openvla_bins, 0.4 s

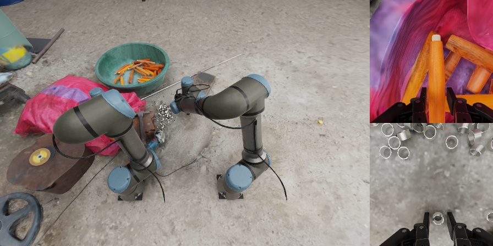R 25 -87 1242, 2 55 84, -1 -84 55, 32. L -462 33 1128, 12 68 72, -99 13 4, 36. Camera 1006, -2 -55 -84

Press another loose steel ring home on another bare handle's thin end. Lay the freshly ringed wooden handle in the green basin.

128 128 128 128 128 128 0 128 129 128 127 128 128 0
